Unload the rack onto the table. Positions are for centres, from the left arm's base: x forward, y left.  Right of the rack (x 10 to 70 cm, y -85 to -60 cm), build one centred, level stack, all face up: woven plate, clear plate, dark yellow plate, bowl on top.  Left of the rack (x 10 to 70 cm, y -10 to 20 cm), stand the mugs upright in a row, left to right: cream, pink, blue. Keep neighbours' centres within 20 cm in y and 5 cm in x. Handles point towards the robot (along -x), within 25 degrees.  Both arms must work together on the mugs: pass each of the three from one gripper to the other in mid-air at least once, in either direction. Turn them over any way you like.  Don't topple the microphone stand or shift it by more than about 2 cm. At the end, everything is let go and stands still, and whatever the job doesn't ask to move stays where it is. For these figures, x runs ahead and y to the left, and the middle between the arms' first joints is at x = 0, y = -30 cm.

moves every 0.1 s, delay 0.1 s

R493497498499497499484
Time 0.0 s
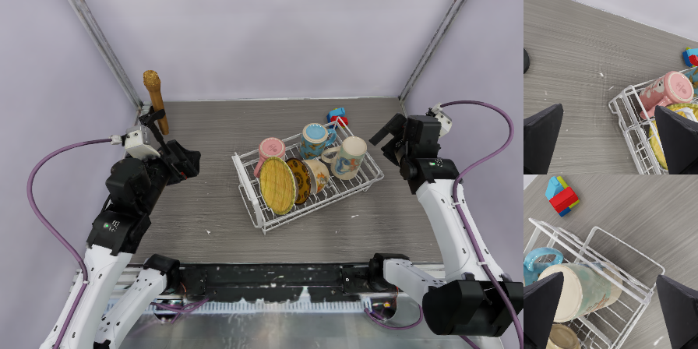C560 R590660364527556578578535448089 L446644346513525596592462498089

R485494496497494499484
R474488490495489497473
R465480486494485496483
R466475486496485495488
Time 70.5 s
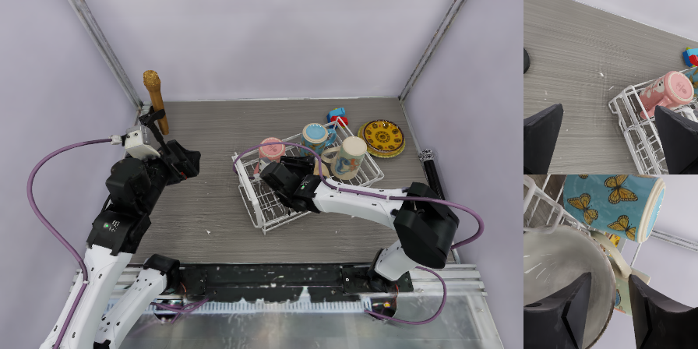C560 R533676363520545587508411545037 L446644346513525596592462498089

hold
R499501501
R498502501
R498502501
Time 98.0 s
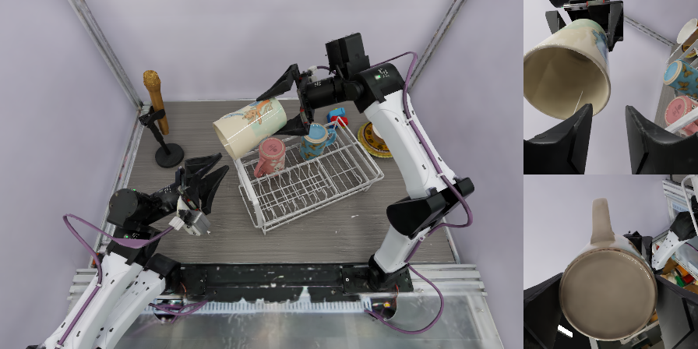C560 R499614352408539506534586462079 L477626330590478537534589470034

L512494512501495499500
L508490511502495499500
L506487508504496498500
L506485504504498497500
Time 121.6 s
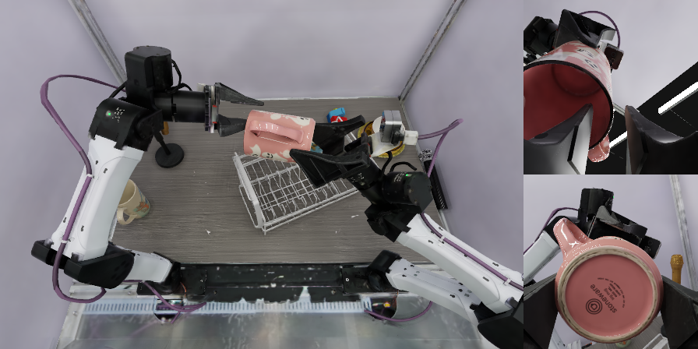C560 R515596327429440536524527593086 L498590334596523513511421560033

L508507509
L505507510
L503507510
L503507509
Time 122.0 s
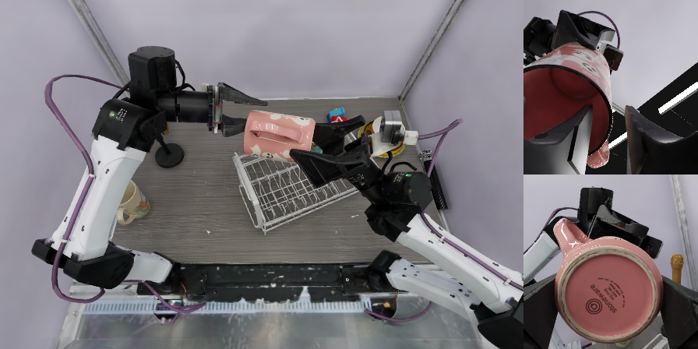C560 R515596326428440536524527593086 L499590334596523513511421560033

L503508509
L503508509
L503507508
L502503506
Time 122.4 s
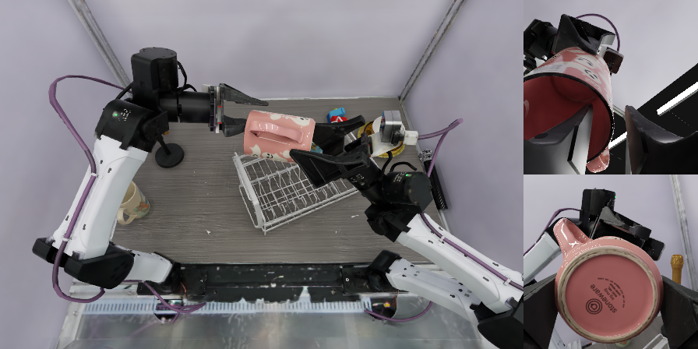C560 R515596326428440536524527593086 L500591335596523513511422561033

L501500503500500499466
L500499500500500500466
L499499499500500500478
L499500499501500500495
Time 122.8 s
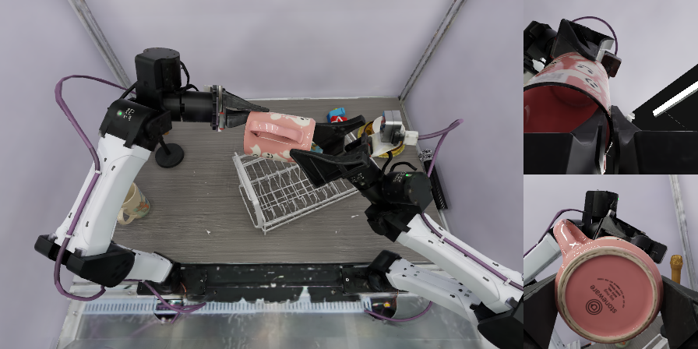C560 R515596327429440536524527593086 L500592336596523513510423563006

L499500499502500500495
L499500499502500500495
hold
hold
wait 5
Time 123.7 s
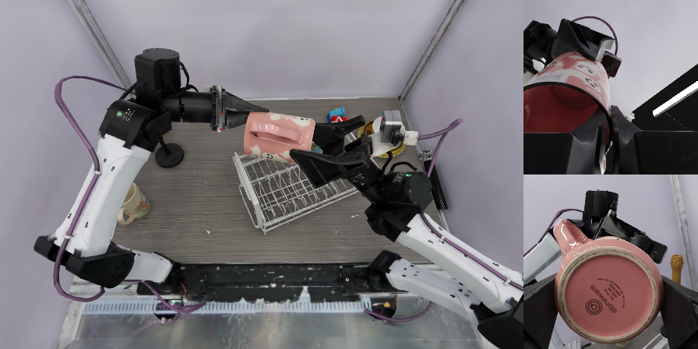C560 R515596326428440536524527593086 L500592336596523514510423563006

R500499500499500500514
hold
hold
R499503500 L500497500
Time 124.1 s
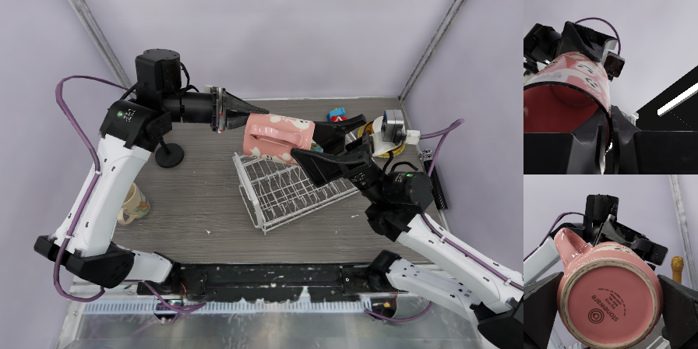C560 R515595327430439536524528593088 L500593336596523513511421560006

R497507500500500497500 L500495501497499499495
R497507500500500497500 L500495501496499499495
R502512498500500497500 L500495501496499499495
R507516496500500497500 L500495501497499499495
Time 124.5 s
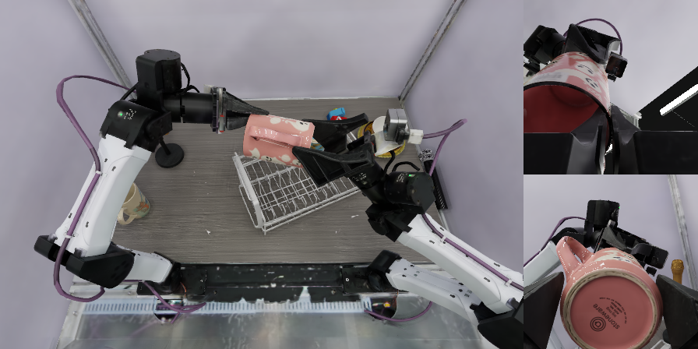C560 R516594326431438537524528593089 L500593336596524513511421560006

R516525492500500497500 L500496501
R523537489499500496500 L499496501
R516538492497499495500 L499496501
R507544502495499490500 L496497508503498501495
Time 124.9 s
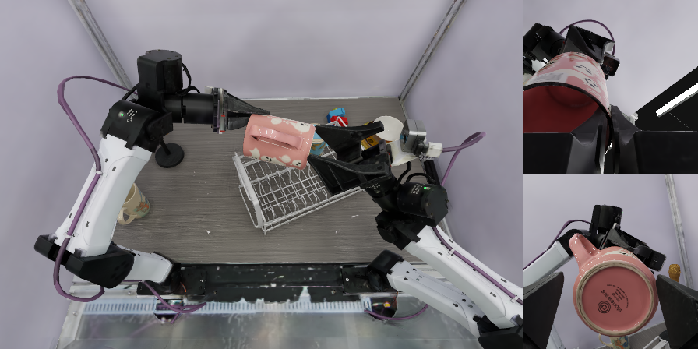C560 R524595321433434534525524594089 L500593336596524514511422562006

R499550516492500484500 L493497511506499502495
R489561535488502477500 L487500521511498505495
R484564542486502474500 L482505529515497508495
R482558539485501475500 L483509527515498509495
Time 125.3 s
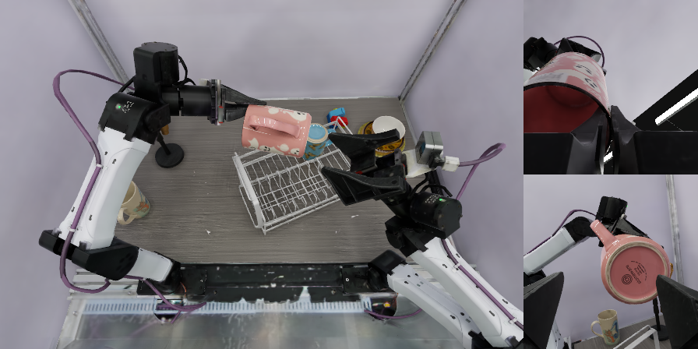C560 R528598320429437532528517595089 L498592343594526520509420559006

R482556540485501475500 L481513527515499510495
R487550538487502476500 L481516524516501511495
R491546537489503476500 L478515525517502511495
R493541530491502481500 L484511515514503508495
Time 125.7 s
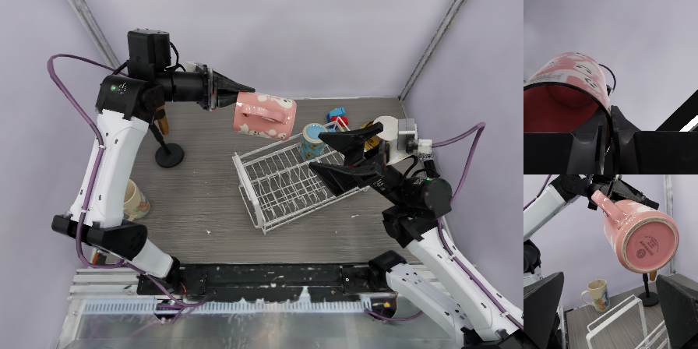C560 R525607328419454537532518593089 L492596355590532530514414550006

R495544530490502481500 L484513514513504508495
R497546531490501480500 L483515514513506508495
R499546534490502478500 L479515519515506508495
R499541528490502482500 L483512514513506506495
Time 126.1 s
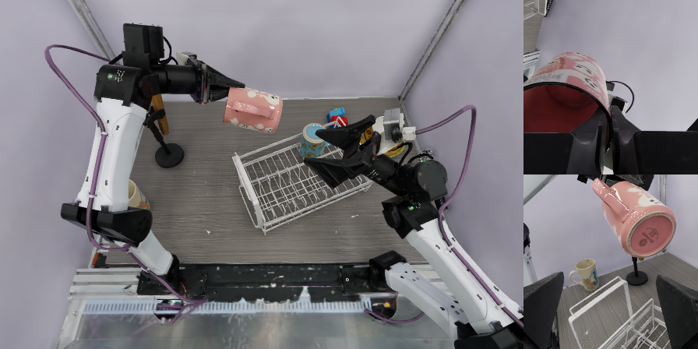C560 R524613334414467539535516592089 L486601364586537536521411541006

R501544527489500482500 L483516512513507506495
R503547527489500481500 L484515510514508506495
R507546530490500479500 L480516513516508507495
R505541524491500483500 L484512509513508505495
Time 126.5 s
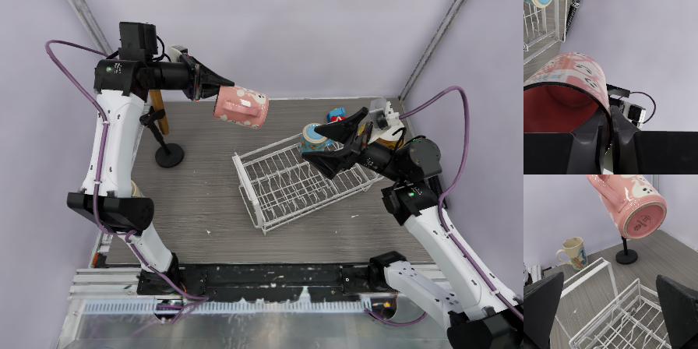C560 R524619342411481541538515591089 L480607372582540540528410533006

R507545522489498482500 L482515509514509506495
R509547522489497482500 L483518506515510507495
R512547527489497480500 L479520507517510508495
R510544520489498484500 L485515503514509505495
